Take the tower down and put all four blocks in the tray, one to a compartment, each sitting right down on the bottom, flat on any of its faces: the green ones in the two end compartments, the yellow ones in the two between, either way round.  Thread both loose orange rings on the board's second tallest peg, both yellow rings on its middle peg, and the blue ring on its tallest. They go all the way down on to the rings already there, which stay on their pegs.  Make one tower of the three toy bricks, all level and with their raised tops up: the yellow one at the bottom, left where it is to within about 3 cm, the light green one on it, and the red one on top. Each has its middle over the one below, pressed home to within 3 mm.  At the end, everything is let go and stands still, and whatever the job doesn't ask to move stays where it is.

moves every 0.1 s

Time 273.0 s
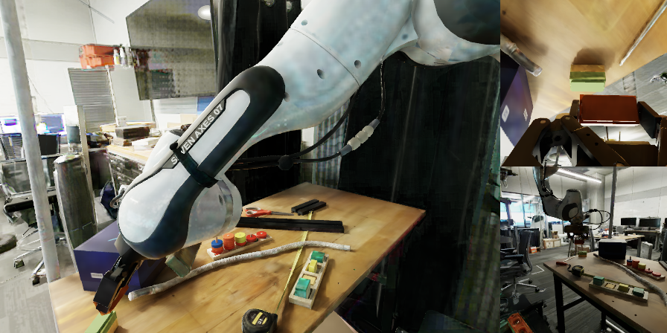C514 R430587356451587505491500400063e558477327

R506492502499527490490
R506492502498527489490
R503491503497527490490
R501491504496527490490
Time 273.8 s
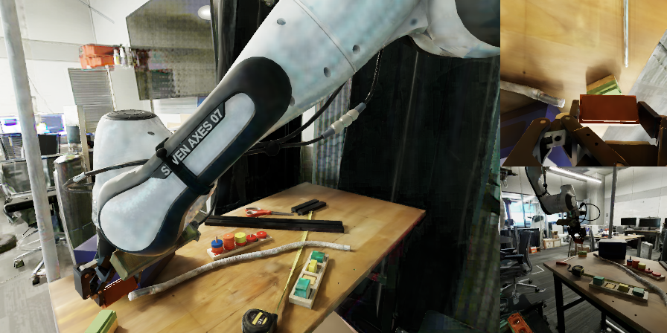C514 R433585357473595516445498417063e556477318

R494499505495527490490
R493499505495527491490
R493499505494527491490
R493499503493527492490
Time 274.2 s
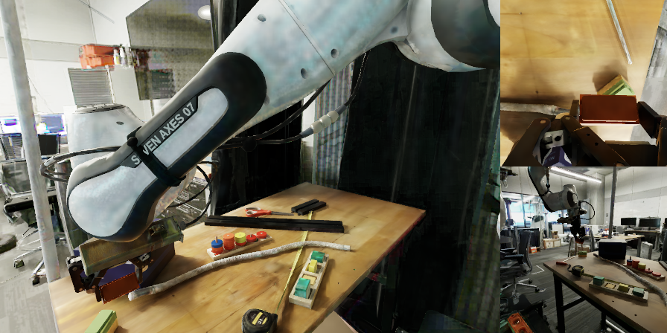C514 R433585358487598515422499437063e551481318

R493499501492527493490
R492499500492527494490
R492499499491527494490
R493499499491527494490
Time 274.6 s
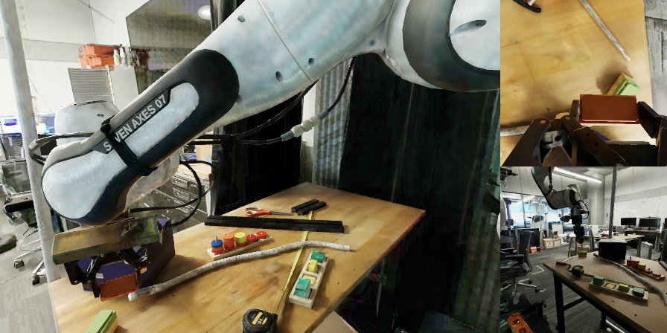C514 R433585359495599509408499460063e547484318

R493499500490527495490
R493500501490527496490
R493500501490527497490
R494500501489527497490
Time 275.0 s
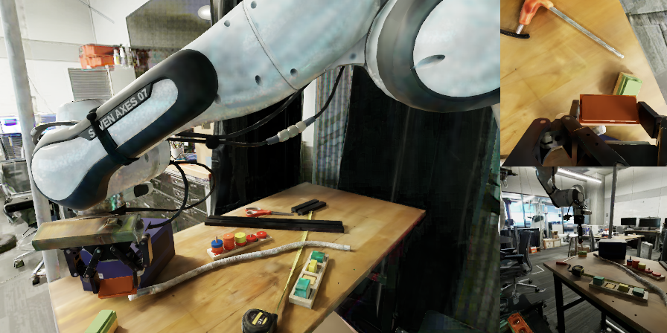C514 R432585359499600500401499485063e543487320

R494499500489527498490
R495498500489527498490
R495498499489527499490
R495498499489526500490
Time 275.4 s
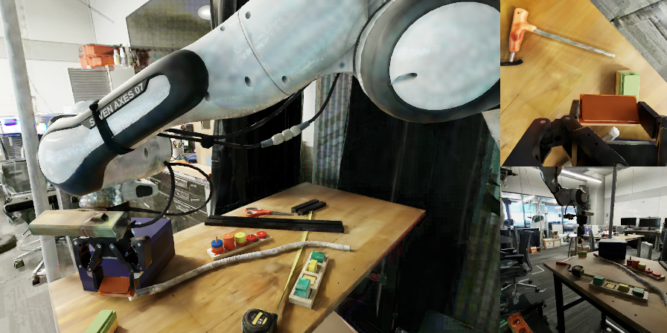C514 R431585360497599490401499512063e542489322

R495498498488526501490
R496498498488527501490
R497499499489527502490
R498499499489527503490
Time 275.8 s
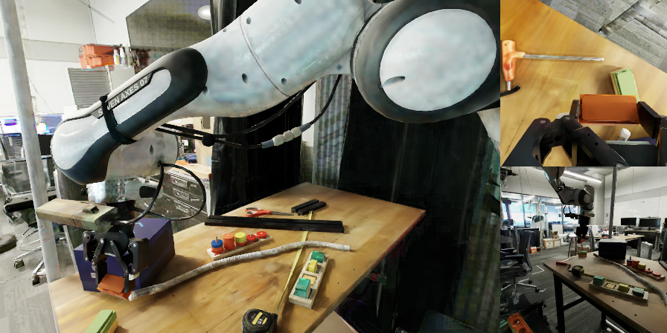C514 R430585360493598482406499534063e542489324

R498500498490527504490
R499500498490527505490
R501498497490528506490
R502496497491528507490
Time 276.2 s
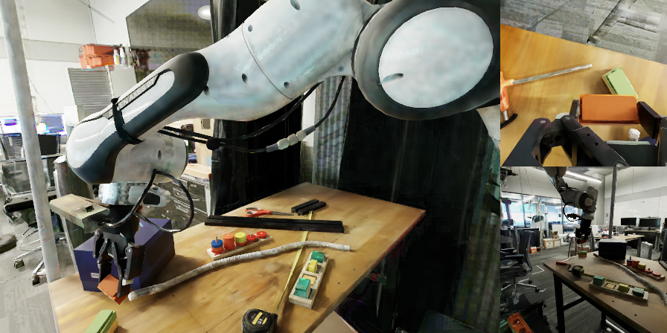C514 R428587361481595476420500560063e543488325

R504494497491528507490
R505493496491528508490
R505493494492528508490
R505494493492527509490
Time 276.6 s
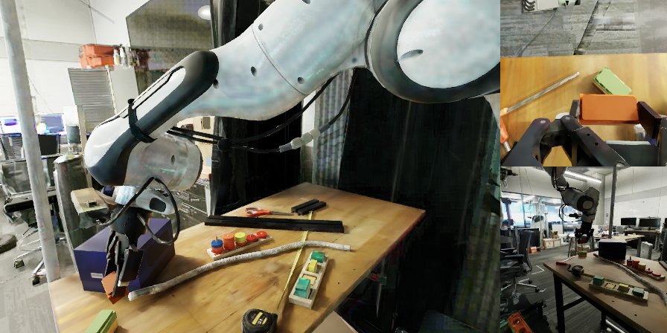C514 R427587363468592476439499579063e546485324

R505495491493527509490
R506495491494527510490
R506495492494528510490
R507495492495527510490
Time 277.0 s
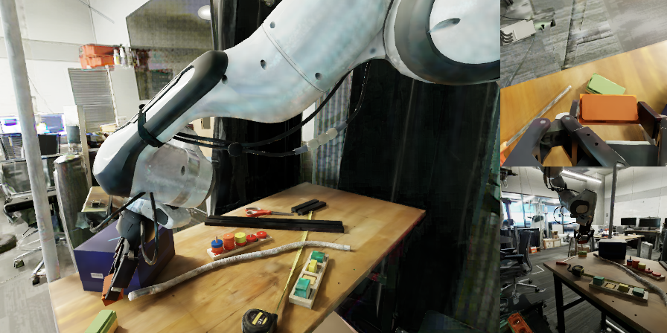C514 R426587363453586482462498593063e550482322

R507495493495527510490
R504499495496527510490
R502504497497527510490
R499513497498521508490
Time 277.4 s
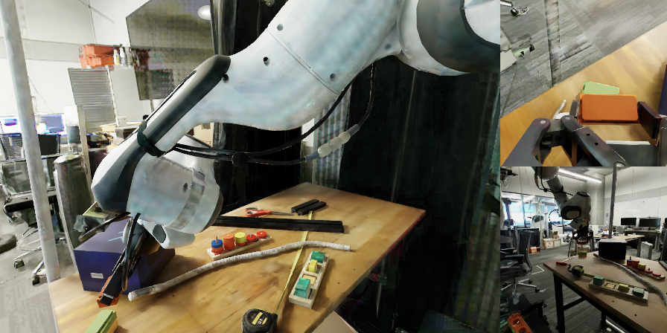C514 R426588363441581494488499599063e551481320

R498518498498515505490
R496520500499510503490
R495520503500507503490
R493517505501505503490
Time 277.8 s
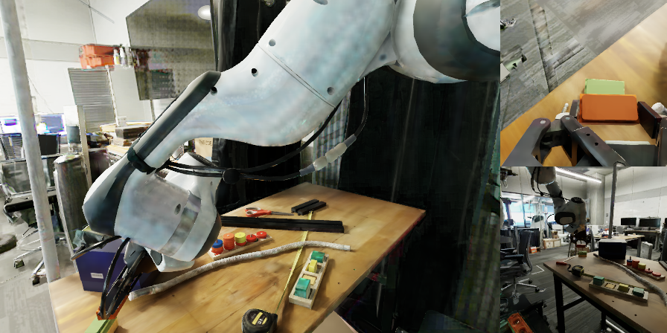C514 R426594362439579499499500600063e548483319

R491512505501504503490
R489509505501503503490
R489507505501502503490
R489507504501502503490
